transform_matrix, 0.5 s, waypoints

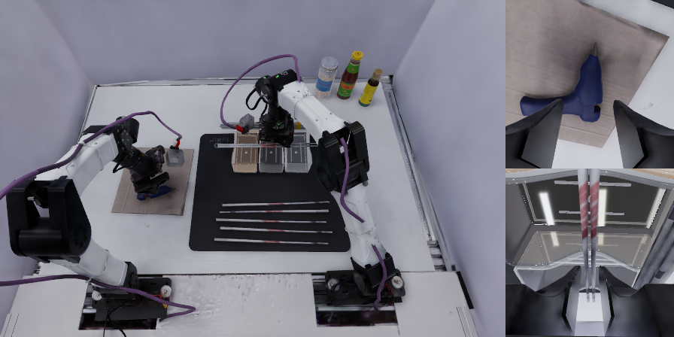R 419 -130 75, -1 3 -100, 100 -4 -1, 19. L 298 270 70, 7 -33 -94, -97 -26 2, 53. Camera -98 -26 857, 48 0 -88, -4 -100 -2
right matrix: 0.044 0.999 -0.005 0.419 0.998 -0.044 0.035 -0.130 0.034 -0.007 -0.999 0.075; gripper: 0.019
left matrix: 0.248 -0.966 0.067 0.298 -0.908 -0.256 -0.332 0.270 0.338 0.021 -0.941 0.070; gripper: 0.053

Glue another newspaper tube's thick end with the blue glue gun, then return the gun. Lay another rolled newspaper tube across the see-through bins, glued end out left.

right matrix: 0.044 0.999 -0.016 0.336 0.999 -0.044 0.028 -0.143 0.028 -0.017 -0.999 0.109
left matrix: 0.247 -0.967 0.063 0.298 -0.909 -0.254 -0.329 0.270 0.334 0.024 -0.942 0.070; gripper: 0.054
